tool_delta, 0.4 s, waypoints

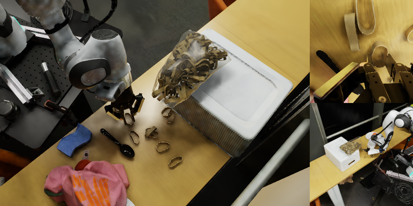R -83 880 378, 13 94 -32, 93 0 38, 27. Camera 900, 1 89 45, 100 -1 0

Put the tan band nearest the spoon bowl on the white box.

R517546345492493450473
